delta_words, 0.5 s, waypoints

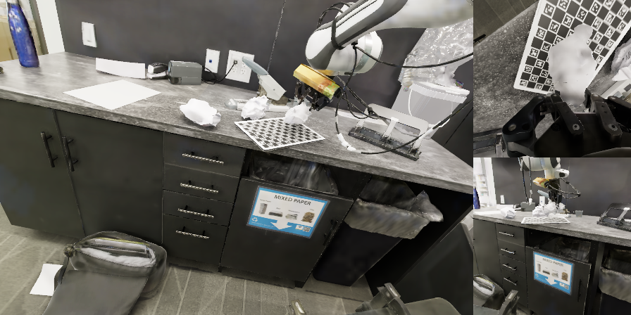R 299 253 812, -1 94 34, -80 -21 57, 40. Camera 358, 9 52 85, 98 -18 0

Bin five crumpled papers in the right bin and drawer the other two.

R left 3 up 37 near 6 tipaway 0 close 40
